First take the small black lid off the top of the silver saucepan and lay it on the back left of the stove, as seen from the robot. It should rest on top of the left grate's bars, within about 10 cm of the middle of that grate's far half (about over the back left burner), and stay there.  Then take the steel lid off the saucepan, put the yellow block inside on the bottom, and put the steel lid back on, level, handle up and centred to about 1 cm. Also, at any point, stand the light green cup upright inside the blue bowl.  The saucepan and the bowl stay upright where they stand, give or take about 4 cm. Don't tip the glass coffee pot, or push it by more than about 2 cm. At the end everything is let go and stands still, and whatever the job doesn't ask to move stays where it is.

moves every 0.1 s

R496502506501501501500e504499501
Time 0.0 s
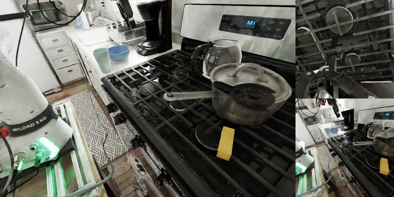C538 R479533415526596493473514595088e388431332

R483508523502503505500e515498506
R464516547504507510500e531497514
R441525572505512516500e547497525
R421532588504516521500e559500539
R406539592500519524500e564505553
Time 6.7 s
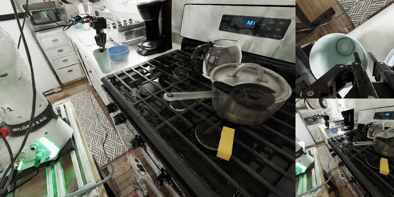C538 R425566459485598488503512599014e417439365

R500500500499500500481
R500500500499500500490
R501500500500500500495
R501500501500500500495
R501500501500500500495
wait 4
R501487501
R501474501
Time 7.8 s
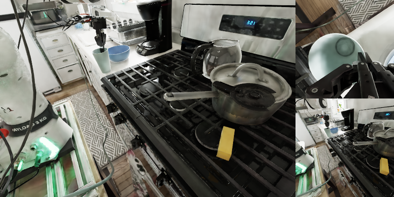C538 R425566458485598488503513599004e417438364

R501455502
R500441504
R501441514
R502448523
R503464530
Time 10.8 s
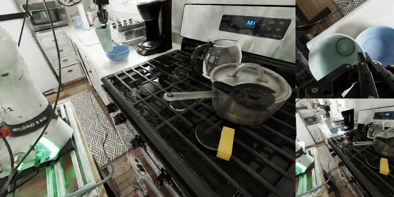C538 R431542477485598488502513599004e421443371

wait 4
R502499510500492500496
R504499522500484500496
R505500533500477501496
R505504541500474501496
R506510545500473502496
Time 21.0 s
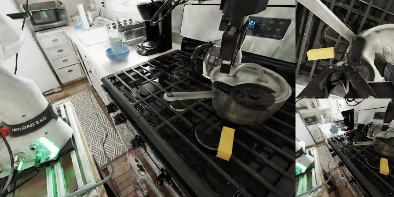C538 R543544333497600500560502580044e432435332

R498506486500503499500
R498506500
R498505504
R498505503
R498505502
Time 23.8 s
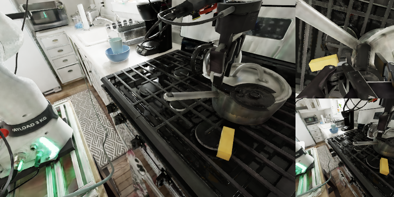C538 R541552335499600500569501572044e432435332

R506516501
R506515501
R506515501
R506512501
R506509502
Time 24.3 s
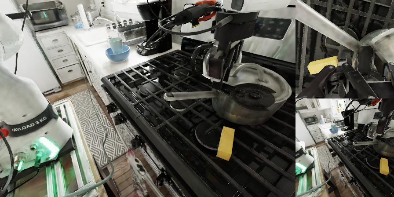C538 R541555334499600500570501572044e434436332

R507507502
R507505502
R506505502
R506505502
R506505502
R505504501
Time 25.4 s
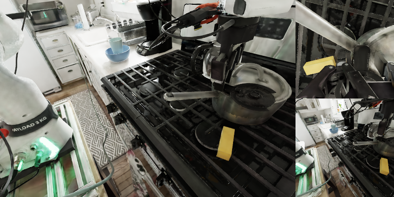C538 R543557335499600500570500572044e436436333

R499500499
R498500499
R498500499
R498500499
R498500500
R498500500
R498499500
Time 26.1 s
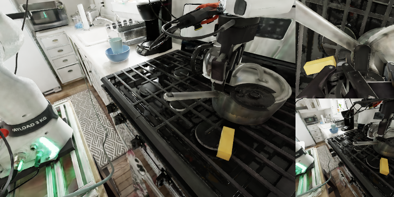C538 R543557335499600500570500572044e436436333

hold
hold
hold
hold
R500499500500499500460
R500499500500499500460
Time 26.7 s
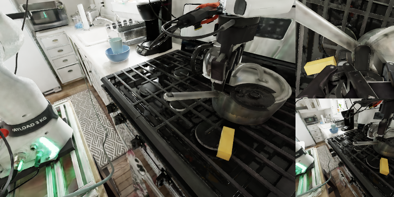C538 R543557335499600500570501572037e436436333

R500499500500499500460
R499500500500499500468
R499500500500499500474
R499500500500500500474
R499500500500500500474
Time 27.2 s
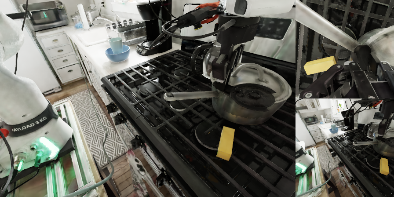C538 R543557335499600500569501572026e435436333

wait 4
R499486500
R498472501
R490459510
R482451520
R476454527
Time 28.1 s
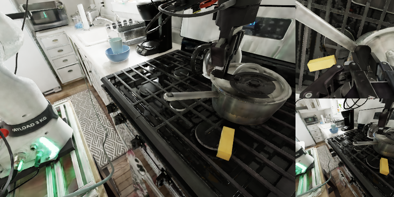C538 R541547338498600501568501573026e431434332

R472460530
R477476520
R483490509
R489499500498502499490
R493503496497502500490
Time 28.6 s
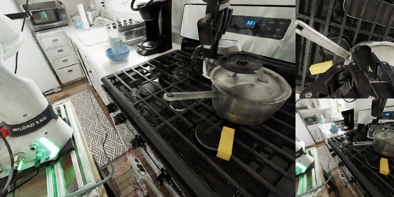C538 R535538345498600502568500573026e422432332

R495503496497502500490
R497502497498502499490
hold
hold
R502498500
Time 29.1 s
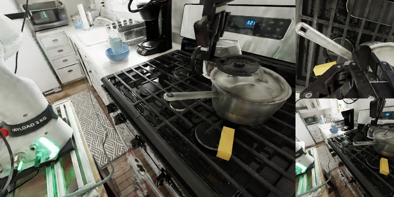C538 R533539344498600500569502572026e421432332

R503499500
R502500500
R502501500
hold
hold
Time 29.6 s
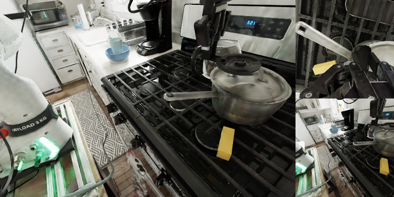C538 R534539344499600500570501572026e421431332

hold
R497494510
R494487520500501500490
R490486532
R485486540500502501490
R481490544500503502490
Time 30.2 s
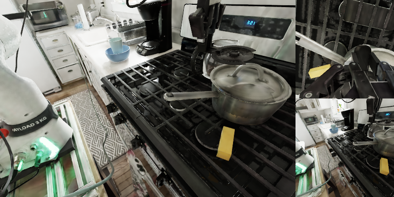C538 R533536352501600501570499571026e419431333

R479494545499503502490
R479497544499503502490
R479499543499503502490
R480500542499503502490
R481500541499503502490
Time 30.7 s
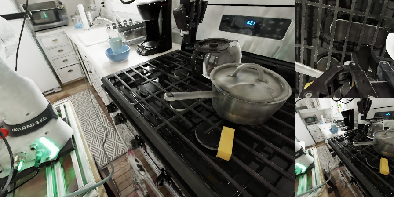C538 R527535371501600501573499568026e417431335

R483501542499503502490
R484501542500503502490
R487503543500503502490
R490504544500503502490
R493506546500503502490
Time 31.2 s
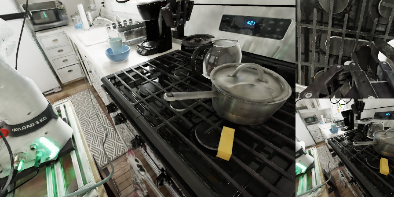C538 R520536387500600500575499566026e417431337

R497508549500503502490
R502509551500503502490
R506509552500503502490
R509510552500503502490
R510511552500503502490
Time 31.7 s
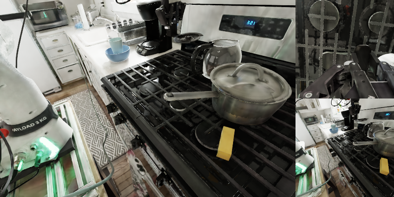C538 R517538404500600501577500563026e421432342

R511512552500503502490
R512513552
R512515552500502502490
R513518552500503502490
R513523550500503502490
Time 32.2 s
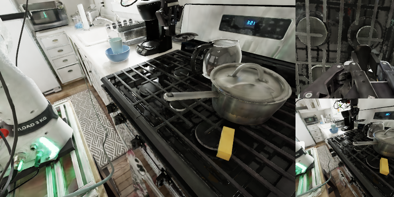C538 R518542420500600500579500561026e429436349

R513527548500503502490
R512532545500503502490
R512536542500503502490
R511541537500503501490
R510543533501503501490
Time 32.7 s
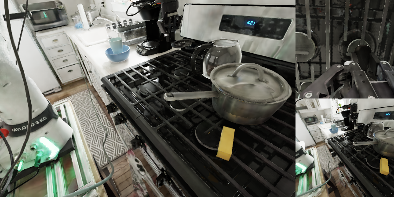C538 R520554434500600500581500559026e438443357

R509546528501503502490
R509547523501503502490
R509545518501503502490
R509542515500503501490
R508535512500503501490
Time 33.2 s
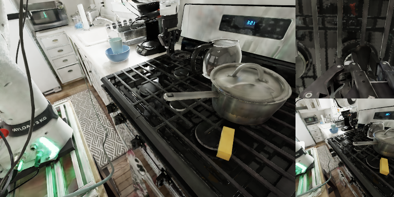C538 R520570439499600500583500556026e445450362

R508529510
R507523508
R507519507
R507516506
R507515506
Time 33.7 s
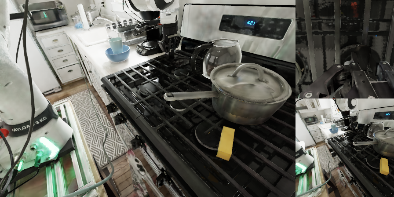C538 R520578440499600500583501556026e448453365

R507514505
R507514505
R507514505
R507512505
R506509505500502501524
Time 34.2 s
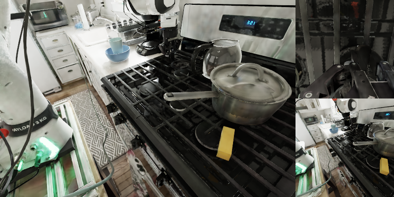C538 R520581440499600500583501556026e449454366

R506507505500502501524
R506505505500502501524
R506505505500501501517
R506505505500501501508
R505505504
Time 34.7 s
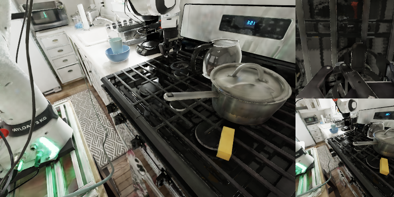C538 R522582441499600500584500555050e450455366

R503504502
R501502501
hold
R498498499
R498497499
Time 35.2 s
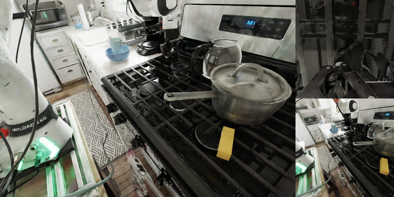C538 R523583442499600500584501554050e451457367

R497498499
R497498499
R498499499
R498499499
R498499499
R498499499
R498499499
R498499499
R498499499
R498499499
R498499499
R498499499
R498499499
R498499499
R498486498
R499473498501499500500
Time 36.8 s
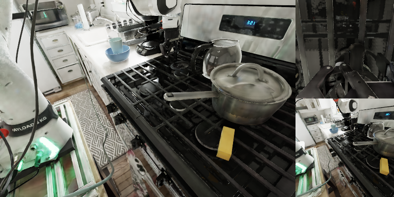C538 R522581441498600500584501554050e450456366

R502460486501496500500
R504452474501493500500
R505455464501491500500
R506462458501491500500
R505470457501490501500
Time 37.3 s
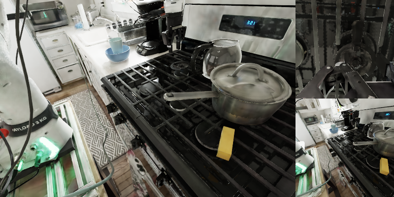C538 R525565432500600500581500559050e445448360

R504475458501490501500
R504477460502490501500
R504478461502490501500
R504478460502490501500
R505478460501490500500
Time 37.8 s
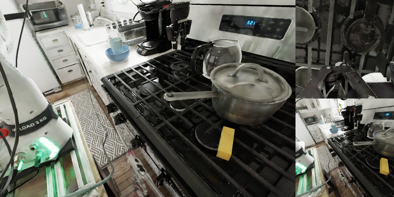C538 R528556417499600501575501566050e439441351

R506478460501491500500
R507478460501491500500
R509479459501491500500
R511480459501490500500
R512482458502490500500
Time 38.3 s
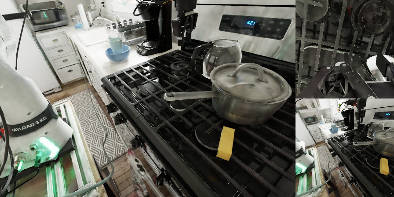C538 R531548402498600501569500572050e434437345

R513483458502490500500
R515484458501491500500
R516484458501491500500
R518485459501491500500
R519486459501490500500
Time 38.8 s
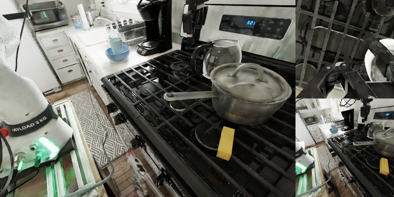C538 R535542386498600502562500578050e431435341

R522487459501490500500
R524487460501490500500
R527487461501491500500
R529488462502491500500
R531489462502491500500
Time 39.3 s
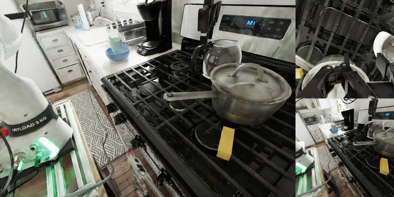C538 R541538370498600503555499583050e431435337

R533491462501490500500
R535494462501490500500
R537497463501490500500
R539500463501490500500
R540502462501491500500
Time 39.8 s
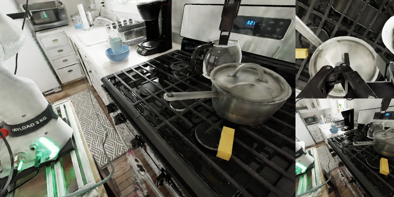C538 R549534356498600504547498588050e434436335

R533503473501493501500
R531504476501493501500
R530505479501493501500
R530506479500493500500
R526505482500494500500
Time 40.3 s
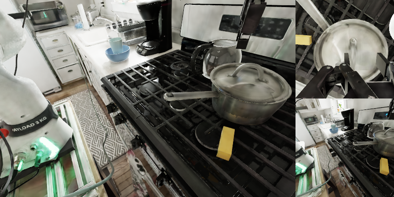C538 R555535347497600504542497591050e439438333

R524509484500495500500
R521510487500495500500
R520511488501495500500
R520511489501496500500
R520511489501496500500
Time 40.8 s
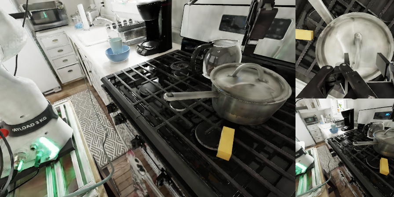C538 R558537343497600504539497592050e442440333

R520511489500496499500
R520511490500496499500
R520509491500496499500
R519507492500497499500
R519506493500497499500
